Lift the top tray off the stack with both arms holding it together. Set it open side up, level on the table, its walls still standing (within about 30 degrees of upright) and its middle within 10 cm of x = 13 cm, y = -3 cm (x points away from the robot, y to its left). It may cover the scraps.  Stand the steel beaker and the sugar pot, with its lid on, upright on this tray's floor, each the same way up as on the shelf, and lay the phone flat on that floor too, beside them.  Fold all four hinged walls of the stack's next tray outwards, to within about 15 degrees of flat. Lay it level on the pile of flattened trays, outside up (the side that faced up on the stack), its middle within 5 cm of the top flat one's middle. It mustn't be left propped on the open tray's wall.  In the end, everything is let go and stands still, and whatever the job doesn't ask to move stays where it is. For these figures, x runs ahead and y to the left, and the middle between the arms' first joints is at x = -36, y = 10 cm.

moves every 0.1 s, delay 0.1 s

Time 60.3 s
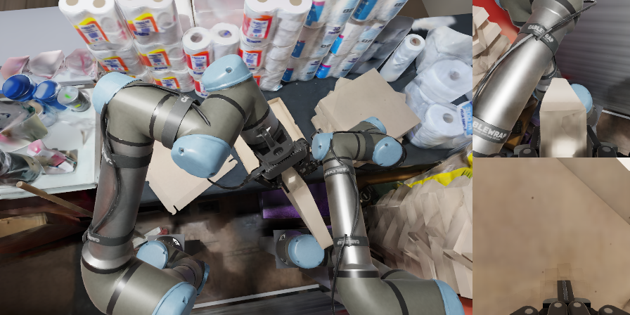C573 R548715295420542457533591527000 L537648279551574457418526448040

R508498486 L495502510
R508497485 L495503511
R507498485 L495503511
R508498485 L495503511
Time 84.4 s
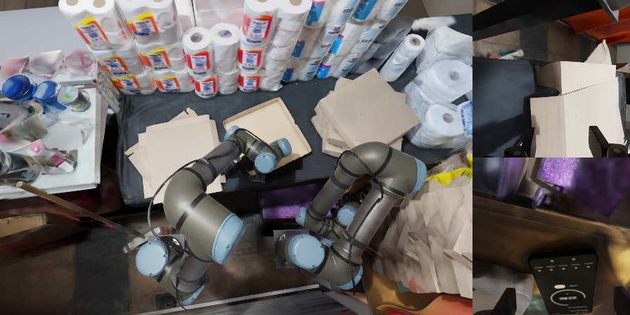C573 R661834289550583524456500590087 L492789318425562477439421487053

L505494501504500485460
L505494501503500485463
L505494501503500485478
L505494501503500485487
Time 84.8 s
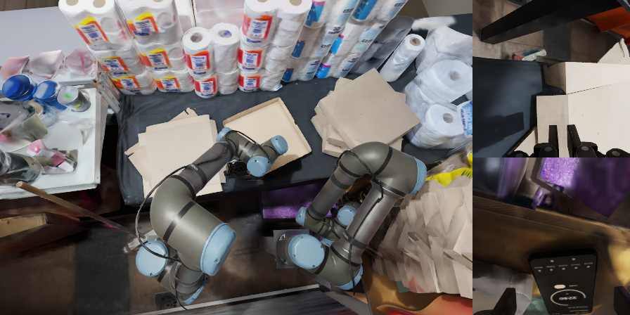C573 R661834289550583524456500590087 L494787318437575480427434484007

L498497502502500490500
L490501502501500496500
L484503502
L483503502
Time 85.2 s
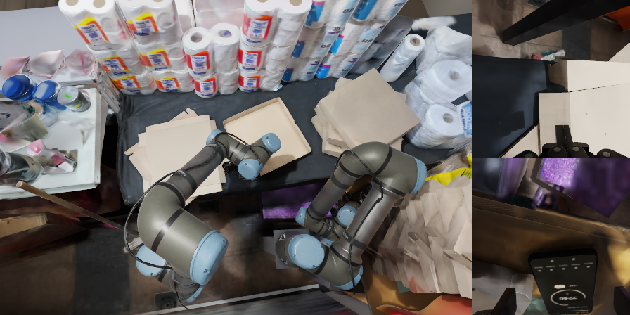C573 R661834289550583524456500590087 L493786319445582481420442483000

L486502503
L487502503
L486502503
L484503502
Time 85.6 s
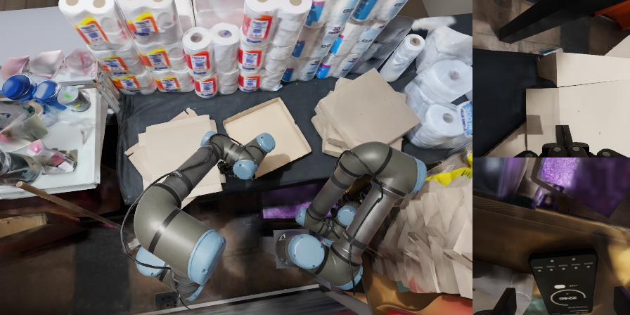C573 R661834289550583524456500590087 L488787320445582482420442483000

L483503502
L486502502
L490507501
L494512500
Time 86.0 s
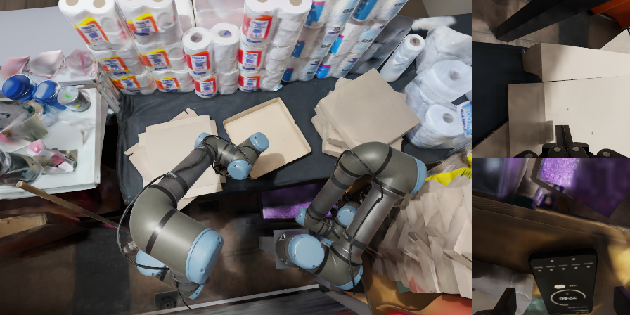C573 R661834289550583524456500590087 L482789321445582482420442483000

L495516499
L494516499
L495514498
L495512498
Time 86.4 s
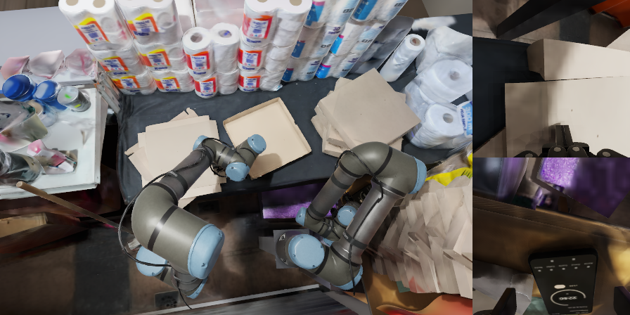C573 R661834289550583524456500590087 L480794320445582482420443482000

L496512499
L496508499
L498506500
L499504499
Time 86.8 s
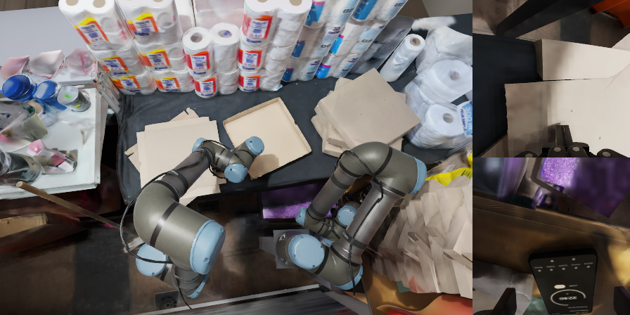C573 R661834289550583524456500590087 L479797320445582482420442482000

L500503500
hold
L499497499
L499494499
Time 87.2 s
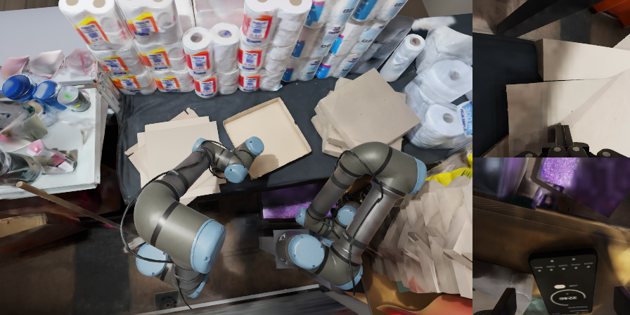C573 R661834289550583524456500590087 L479798320445582482420442482000

L500491500
L500492501
L501492501500500500540
L501493501500500500540
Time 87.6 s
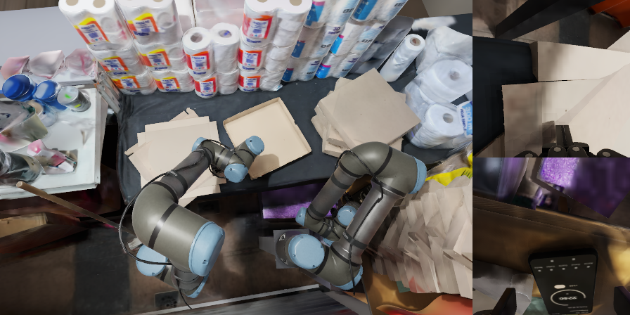C573 R661834289550583524456500590087 L479795320445581482420442483000

L502493501500500500540
L502494501500500499540
L502494501500500499540
L502495501500500500540
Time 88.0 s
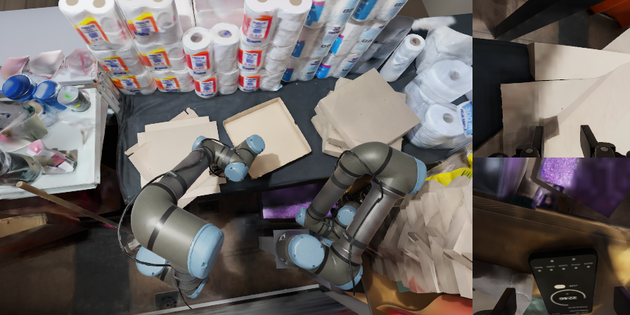C573 R661834289550583524456500590087 L480793320445582481420442483044

L502495501500500500537
L502496500501500500525
L501497500500500500512
L501497500
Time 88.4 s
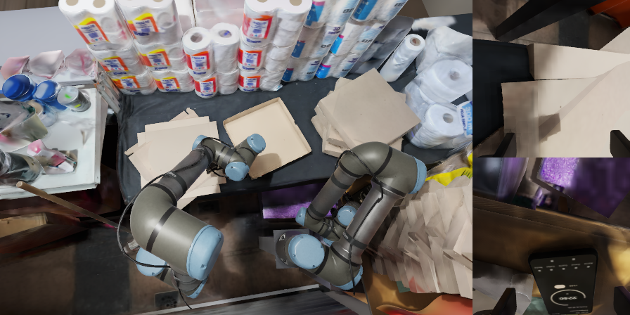C573 R661834289550583524456500590087 L480792320445582481420443483086

L500497501
L501497500
L501497501
L501496501
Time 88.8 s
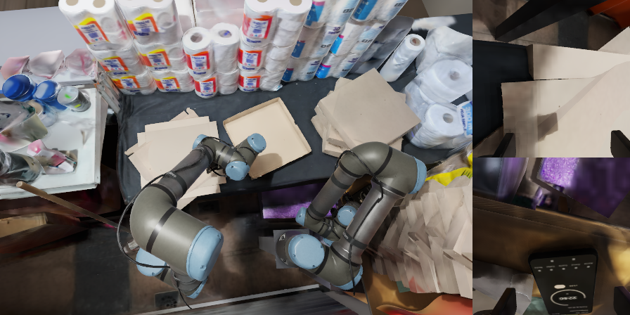C573 R661834289550583524456500590087 L480791320445581481420442483087

L501496501
L501496500
L501497500
L501497500
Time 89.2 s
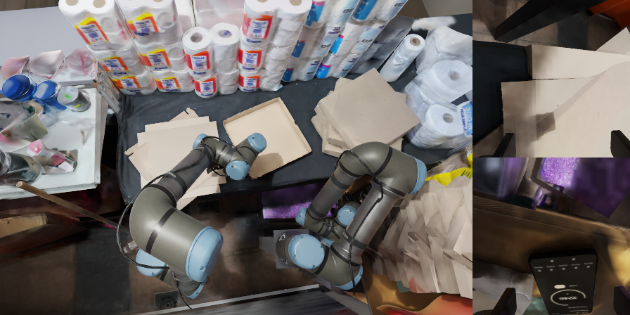C573 R661834289550583524456500590087 L481790320445581481420442483087

L501497501
L501497501
L501498501
hold
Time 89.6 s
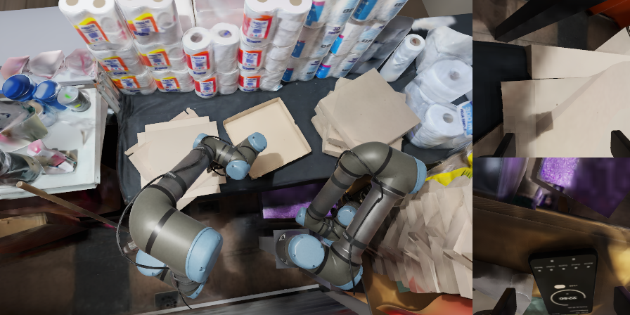C573 R661834289550583524456500590087 L481789320445581481420442483087

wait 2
L500499501
L497498506500501498500
L492497513500503497500
L487495521499504496500
L482494525499505495500
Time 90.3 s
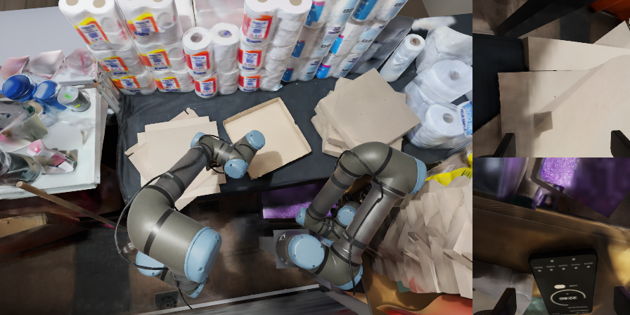C573 R661834289550583524456500590087 L479788324447583482418444485087

L477491531499507494500
L472489536499508493500
L466488539499510494500
L461485541500510494500
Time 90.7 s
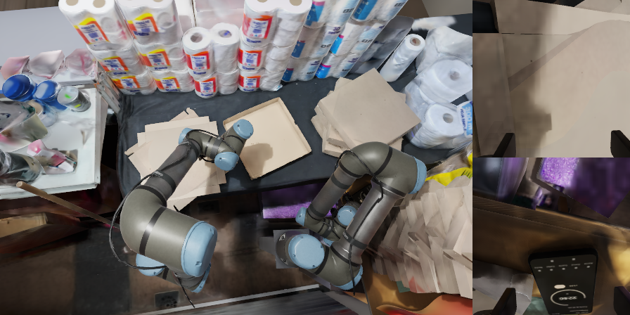C573 R661834289550583524456500590087 L471785335452586486413451493087

L456483542501512495500
L451481541501512496500
L447478540501513497500
L443476538502512497500
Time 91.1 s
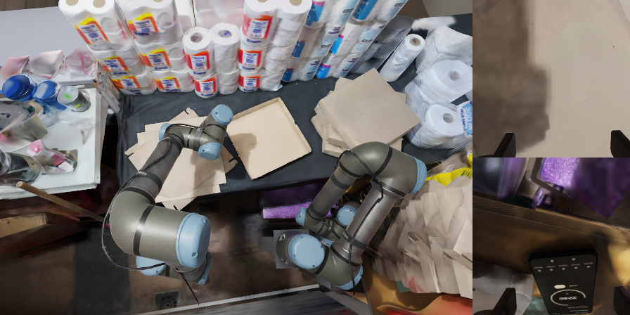C573 R661834289550583524456500590087 L455778350456589493410456506087

L440475535502512499500
L439475532502512500500
L438474527502513502500
L439473523502512502500
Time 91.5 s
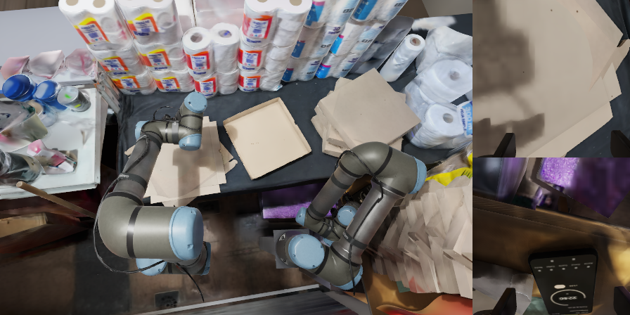C573 R661834289550583524456500590087 L433769363457590502412457519087

L441474518502511503500
L445476514501509503500
L450478511501509504500
L457481507500507504500
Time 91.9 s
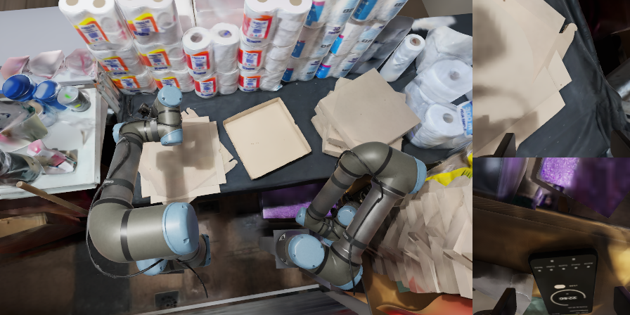C573 R661834289550583524456500590087 L412760370454588510417454530087

L465484505500506504500
L473488502500504503500
L484492502500503502500
L492497500
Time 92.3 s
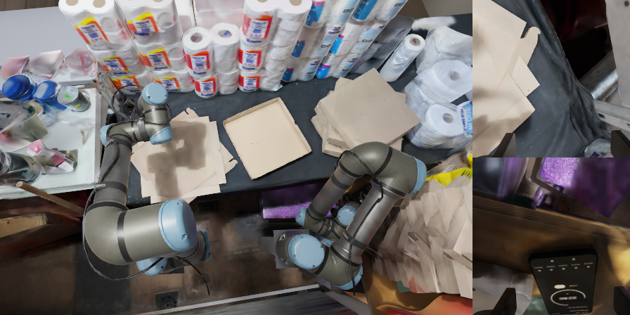C573 R661834289550583524456500590087 L400754371452586514421450536087

hold
hold
hold
hold
